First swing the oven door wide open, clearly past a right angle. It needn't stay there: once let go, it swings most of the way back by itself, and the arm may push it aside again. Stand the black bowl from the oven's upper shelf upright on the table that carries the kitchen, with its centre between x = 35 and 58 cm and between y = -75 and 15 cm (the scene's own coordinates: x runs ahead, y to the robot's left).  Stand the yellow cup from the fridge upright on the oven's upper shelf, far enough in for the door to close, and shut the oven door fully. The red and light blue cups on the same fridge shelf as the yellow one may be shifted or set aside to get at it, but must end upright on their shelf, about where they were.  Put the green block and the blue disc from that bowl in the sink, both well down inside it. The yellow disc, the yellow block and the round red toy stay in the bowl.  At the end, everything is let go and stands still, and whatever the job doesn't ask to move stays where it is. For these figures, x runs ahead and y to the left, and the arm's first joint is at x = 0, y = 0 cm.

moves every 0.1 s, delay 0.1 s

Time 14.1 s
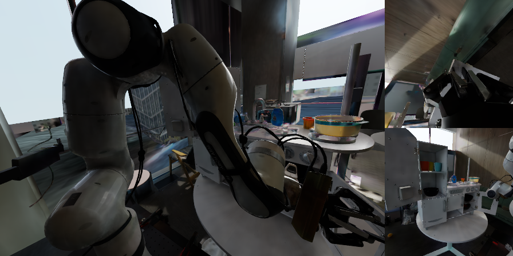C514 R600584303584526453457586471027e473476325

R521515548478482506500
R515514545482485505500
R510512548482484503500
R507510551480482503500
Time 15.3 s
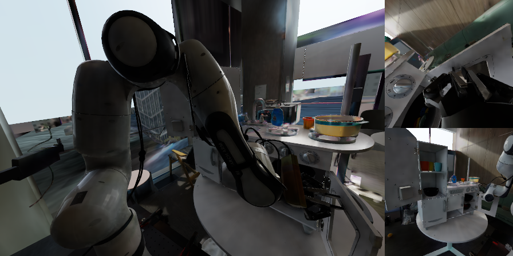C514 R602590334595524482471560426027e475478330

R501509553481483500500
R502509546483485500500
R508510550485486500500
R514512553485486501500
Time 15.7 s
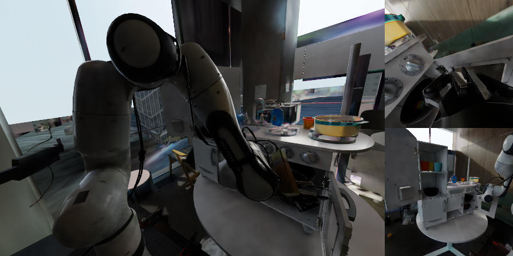C514 R601590344597524491480550416027e476478332

R518513556485486501500
R519513548488488501500
R522513545489490500500
R522514540491491500500
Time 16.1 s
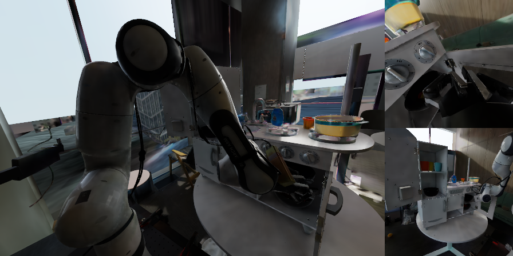C514 R603591353597525498487542410027e477479334

R522514539491492500500
R521514538492492500500
R519514535493493500500
R517513533493494500500
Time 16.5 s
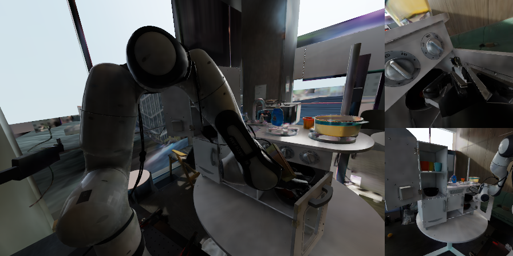C514 R606592358597526501491539408027e480481336

R516513531494494500500
R515513530494494500500
R514513529494495500500
R514513529494495500500
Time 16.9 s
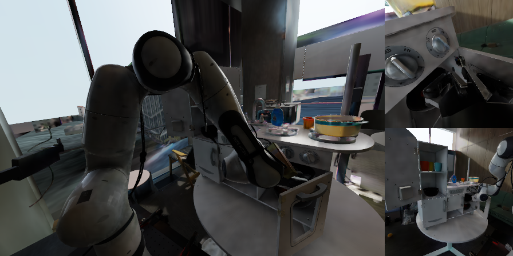C514 R608592361596527503493537407027e481482337

R512512527495495500500
R510512525495496499500
R509511522496496499500
R508511521496496499500
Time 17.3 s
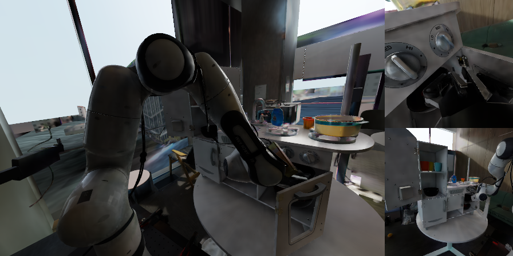C514 R610592363596527504493536407027e482483337

R508511521496496499500
R507511520496496499500
R507510518497497499500
R505508513498498499500
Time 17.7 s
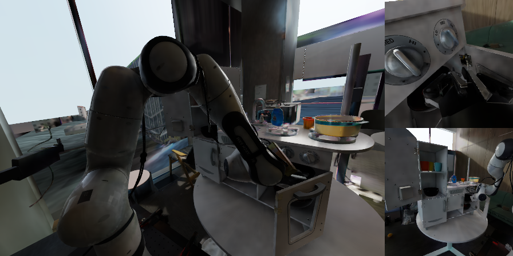C514 R611594367596527505496534406027e484484338

R504504506
R502500500
R500497498
R499496497
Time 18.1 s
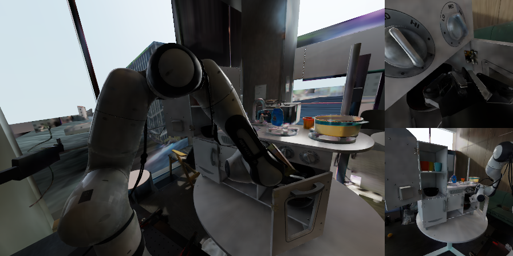C514 R612596369596527506497532405027e486486340

R498496497
R498497497
R498497497
R498497498
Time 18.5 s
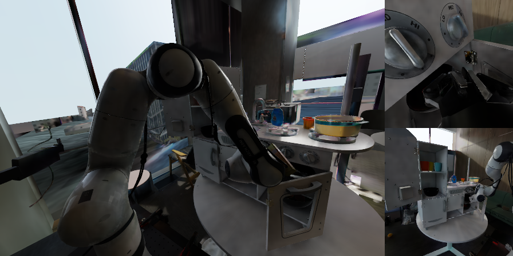C514 R612596369596526506497533405027e486486340

R498497498
R498497498
R497498498
R497499498
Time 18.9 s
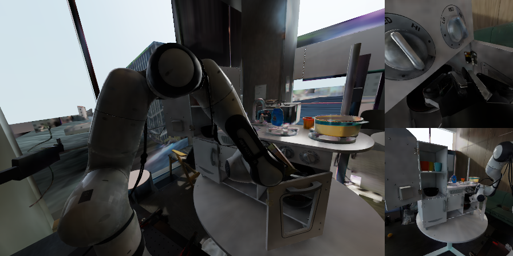C514 R612595369596526506497533406027e486486339

R497500498
R497501499
R498501499
hold
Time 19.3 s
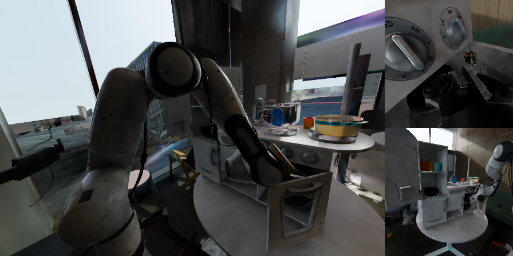C514 R612595368596526506497533406027e485486339

hold
hold
hold
R502503503502500504512
R503506506503500507512
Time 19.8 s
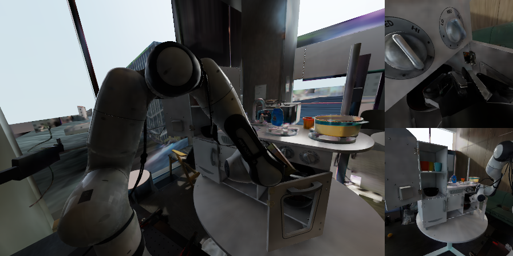C514 R611595368596527506497533406030e485486339

R504507506504500508509
R507506507505500509500
R508507508506500509500
R509509509506500510500
